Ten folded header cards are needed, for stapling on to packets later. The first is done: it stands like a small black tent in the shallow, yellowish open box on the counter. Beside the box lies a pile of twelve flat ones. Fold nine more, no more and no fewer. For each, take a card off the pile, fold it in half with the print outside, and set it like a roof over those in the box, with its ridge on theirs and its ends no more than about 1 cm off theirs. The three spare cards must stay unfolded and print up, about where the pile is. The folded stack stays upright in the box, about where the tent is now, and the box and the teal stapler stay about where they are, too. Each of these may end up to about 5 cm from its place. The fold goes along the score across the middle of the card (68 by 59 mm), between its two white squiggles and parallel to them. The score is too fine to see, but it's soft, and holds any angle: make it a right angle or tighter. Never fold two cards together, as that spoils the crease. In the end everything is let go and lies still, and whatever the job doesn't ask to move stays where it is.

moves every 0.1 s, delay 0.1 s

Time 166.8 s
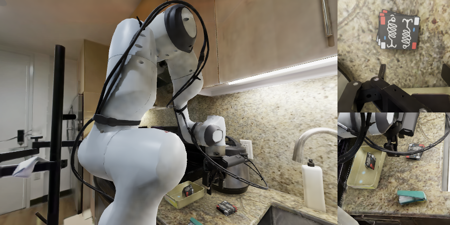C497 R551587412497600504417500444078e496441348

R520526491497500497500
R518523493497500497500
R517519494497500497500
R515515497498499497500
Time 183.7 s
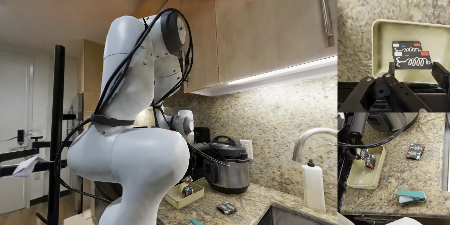C497 R520576436499600501424500435055e486440348

R502501499
R502501499
hold
hold
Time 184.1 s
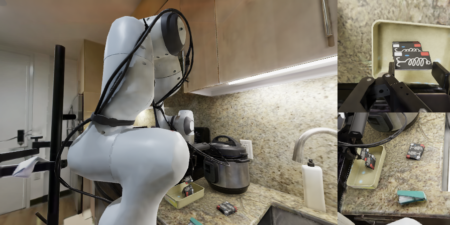C497 R521576436499600500424500435055e487440349

hold
hold
R501507503501499500490
R502514505
R502515506
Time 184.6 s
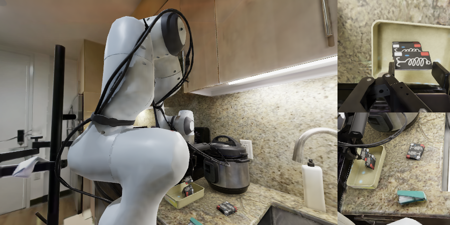C497 R520577436498600500425499434055e487440350

R503517506
R503517505
R502515504
R502513503
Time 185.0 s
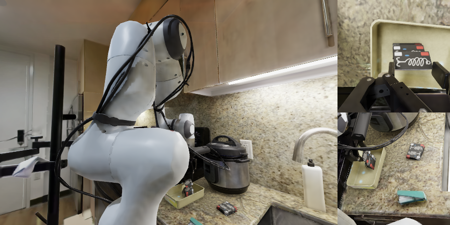C497 R521582437498600500425498434055e488441353

R501511502
R501510501
R500509500
R500508498
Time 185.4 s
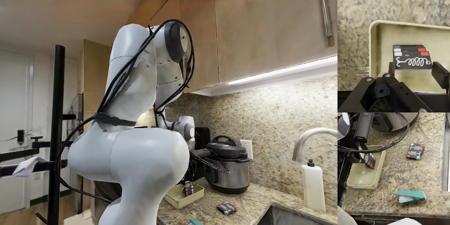C497 R520585437498600500425498434055e488442355

R500506498
R500504498
R500502499
R500502499
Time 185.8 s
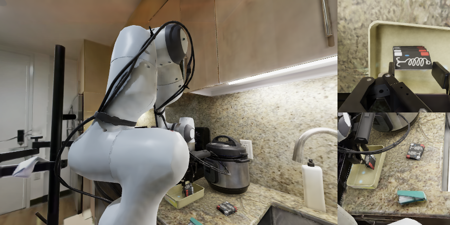C497 R521586437498600500425499434055e489443356

R499501498
R499501498
R499500498
R499498499
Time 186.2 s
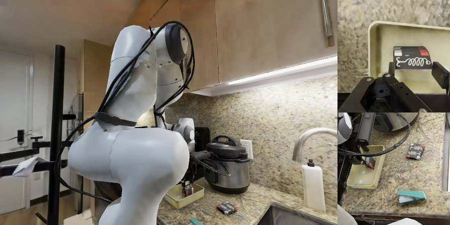C497 R521587436499600501425500434055e489443356

R500498499
R500497500
R500497499
R500498499
R499498499
hold
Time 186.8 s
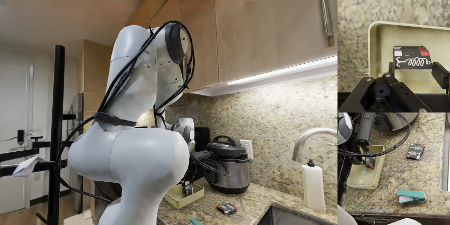C497 R521586436499600501425500434055e489442355

hold
hold
hold
hold
R500500500500500500514
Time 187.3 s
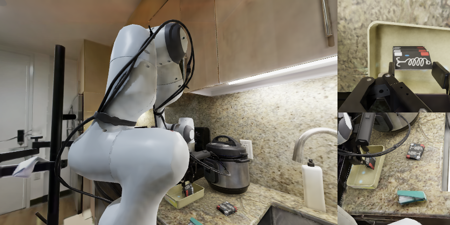C497 R520586436499600502425500434055e488442355

R500500500500500500510
R500500500500500500510
hold
R500488500
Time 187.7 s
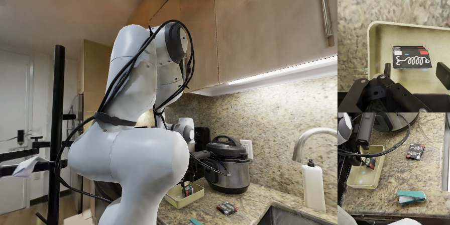C497 R520586436499600502425500434065e488442354

R500476500
R510475492500502500513
R520478485499504500513
R531487476499505499511
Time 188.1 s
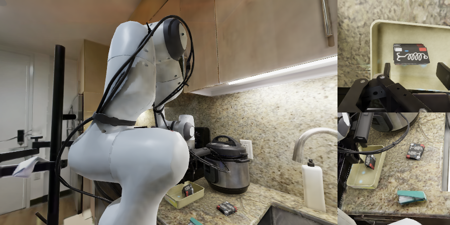C497 R522580436499600503424501435075e488441351

R538495469498505499500
R536499469498504499500
R537502469498503499500
R537503470498503499500
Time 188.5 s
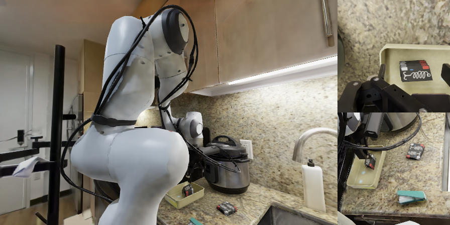C497 R533579428499600502420501440078e489440347

R534503473498503499500
R535508473498503499500
R535513473498503498500
R533516476499503498500
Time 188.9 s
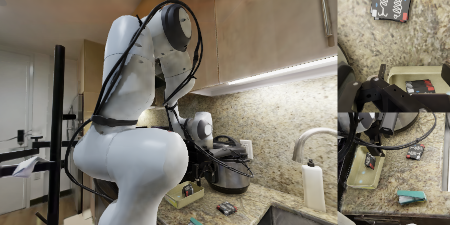C497 R542581420499600501418500443078e491440346

R535522477499503498500
R535527479499503498500
R534528481499503498500
R529530486499503498500
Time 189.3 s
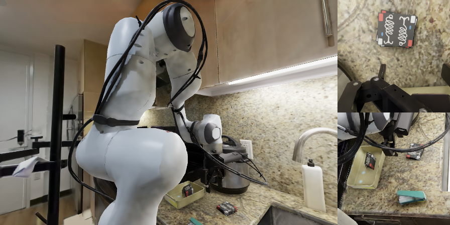C497 R551585412500600501416500446078e495441348

R523529490499503499500
R518526495499503499500
R516523498
R516519500
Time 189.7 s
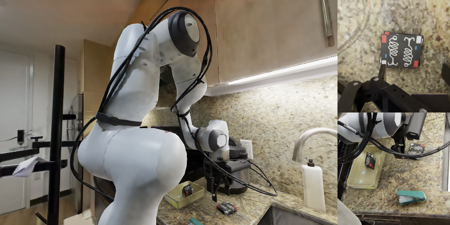C497 R555592408500600500414500449078e498443351

R515515502
R514513502500502498500
R513513503
R512513502500503498500
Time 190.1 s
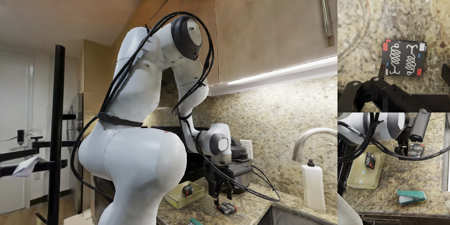C497 R556595407500600500414500450078e500444353

R512514502499503499500
R512513502499503499500
R511511503
R511509504
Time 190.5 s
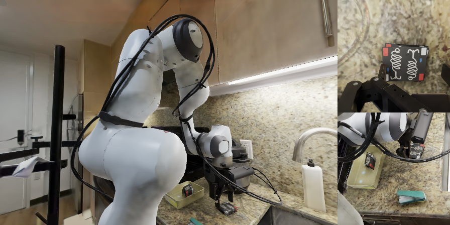C497 R557597406500600500413500451078e501445354

R510507505
R510506505
R510506505
R509506505
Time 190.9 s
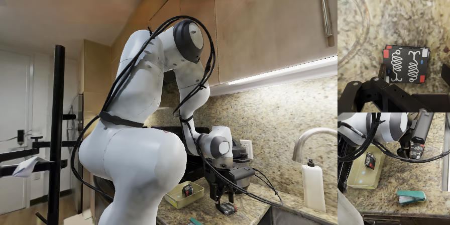C497 R558597406500600500413500451078e501446355

R508506504
R506504503
R504502501
hold
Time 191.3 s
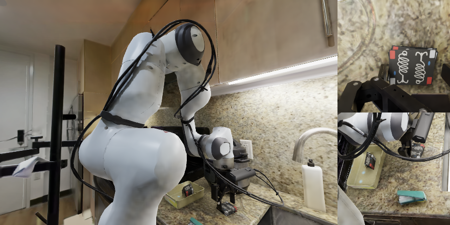C497 R560599408501600499412501452078e502447357

hold
R498498500
R498498500
R498498500
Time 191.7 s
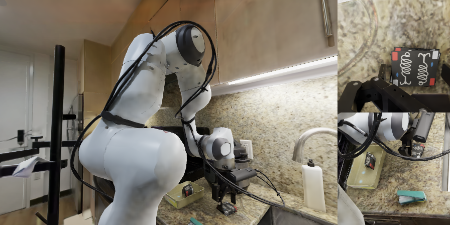C497 R560599408501600499412501453078e503447357

R498498500
R498498500
R498498500
R498498499
R499498499
R499499498
R499499498
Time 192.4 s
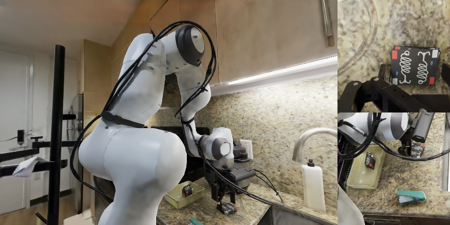C497 R560599408501600499412501453078e503447357

R499499498
R498499498
R498500498500500500482
R498500498500500500482
R499500499500500500484
R500500499500500500493
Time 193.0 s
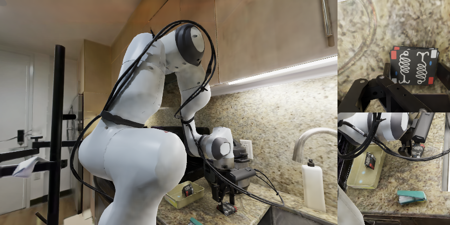C497 R560599408501600500412501453062e502447357

hold
R500502499
R501502500
R501502501
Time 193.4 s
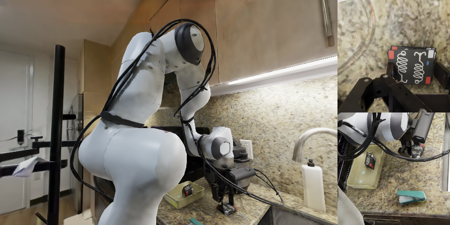C497 R559598407501600500412501453060e502446356

R501502501
R502502501
R501502501
R502502501
R502502501
R502502501
R502501501
R502501501
R501491501
R500480501
R494472501500508500500
R487465501500516501500
R475467501500522501500
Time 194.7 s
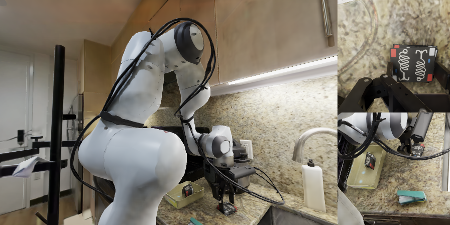C497 R560595408502600499409502459060e501445355

R466472501501525501500
R458480499501526501500
R455485496500527502500
R455488495500527502500
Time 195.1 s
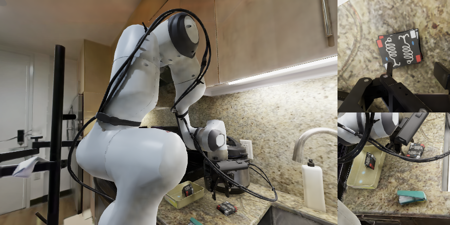C497 R552590411502600500401502484060e496442351

R456488496500528501500
R457488496500528501500
R457489497501528501500
R457489498501527501500
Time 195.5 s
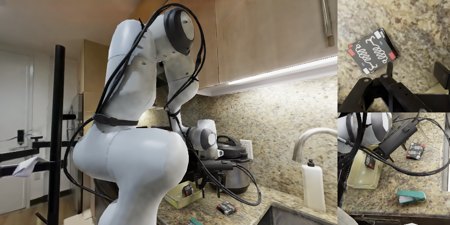C497 R541589412502600499401502513060e492440348

R457489498501527501500
R457489499501527501500
R457490498501527500500
R457491498501527500500
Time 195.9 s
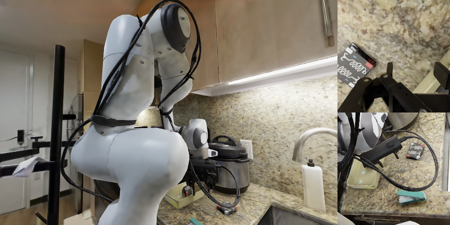C497 R530588413501600498409501541060e489439345

R459493498502526500500
R468493497502519500500
R473496496502516500500
R478498495501514500500
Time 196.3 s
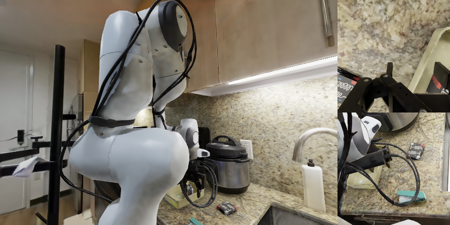C497 R521588414501600499421501561060e487438343

R479499495501513500500
R481500496501511500500
R483499496501509500500
R485500496501510500500
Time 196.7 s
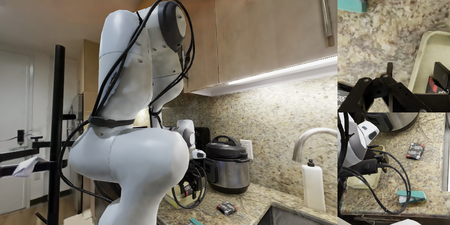C497 R517589414501600499429501570060e486438343

R486501496501511500500
R486502496501513500500
R487503496500513500500
R489502496500509501500
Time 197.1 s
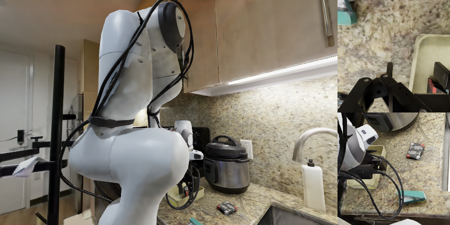C497 R515590414501600500439501579060e486438344

R491501497500504501500
R493500497
R494500497
R494500497
